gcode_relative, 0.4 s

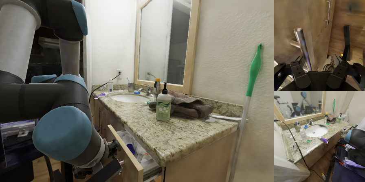R 548 26 -94, -36 53 -76, -33 -84 -43, 70. Camera 846 -189 217, -61 78 -15, 79 62 4

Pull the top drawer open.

G91 G1 X-8.0 Y-22.1 Z1.9 A0.6 B1.8 C1.0 S70.0
